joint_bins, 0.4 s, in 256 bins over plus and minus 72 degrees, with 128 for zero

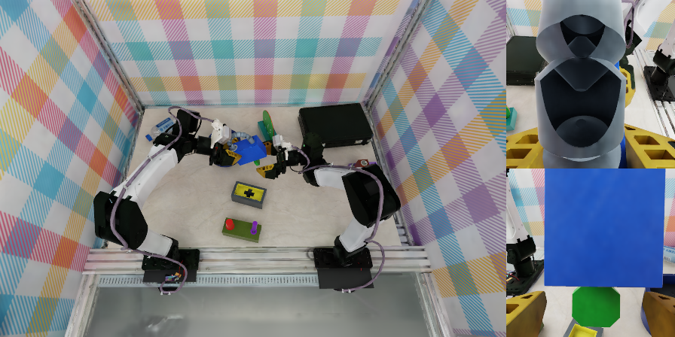R joints 23 97 43 52 -70 2, 288 -12 226, -5 100 -1, 100 5 -6, 73. L joints -18 84 71 -33 62 40, 290 56 280, 3 -94 -34, -100 -5 6, 40. Camera -172 1 967, 50 1 -87, -1 -100 -1

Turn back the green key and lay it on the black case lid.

128 128 128 127 128 128 91 128 128 128 128 128 128 1
